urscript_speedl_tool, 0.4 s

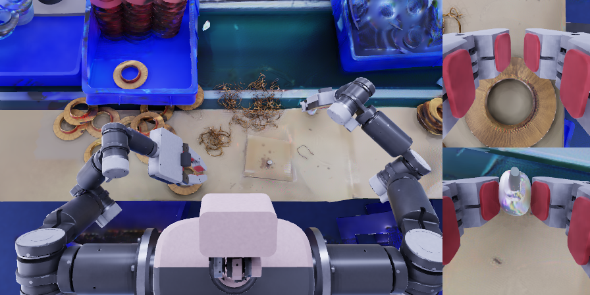R 353 1161 614, -6 93 36, 99 0 16, 28. L -66 1121 329, 47 88 0, 1 0 -100, 22. Camera 1194, 0 93 36, 100 0 0

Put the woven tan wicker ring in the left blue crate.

speedl(in_tool([0.002, -0.005, -0.061, 0.00, 0.00, 0.00]), a=5) # right
rq_move(188) # right
speedl(in_tool([-0.104, -0.008, -0.036, 0.01, 0.00, 0.00]), a=5) # left
rq_move(209) # left
